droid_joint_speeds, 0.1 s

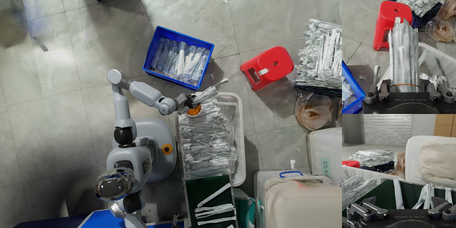R joints -102 71 100 118 29 -27 -72, 304 -445 594, 90 36 -26, 38 -93 1, 102. L joints 113 -1 -88 -128 -145 19 -65, 480 361 619, 69 8 -72, 35 -91 23, 52. Camera 343 285 2004, -4 0 -100, 99 -14 -4

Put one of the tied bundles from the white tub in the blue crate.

[0.00, 0.00, 0.00, 0.00, 0.00, 0.00, 0.00, 0.00, 0.00, -0.82, -0.10, 0.03, 0.36, 0.26, 0.02, 0.89]
